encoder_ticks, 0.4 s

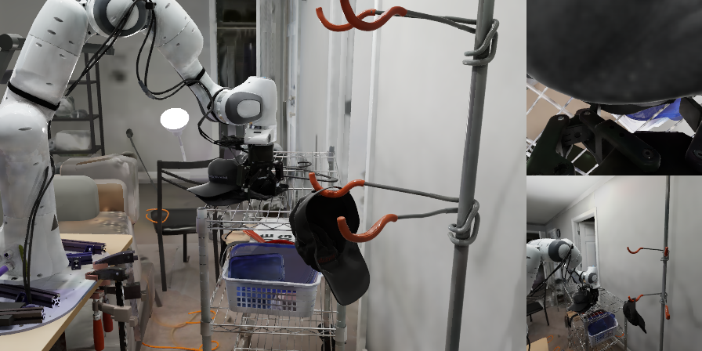R joints 24 26 9 -112 -6 137 90, 518 329 7, -1 -1 -100, 79 61 -1, 88. Camera 575 -1095 417, -3 97 -23, 100 4 0
2322,2348,2148,769,1981,3608,3070,88

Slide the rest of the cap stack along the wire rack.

2334,2340,2153,749,1981,3627,3090,87
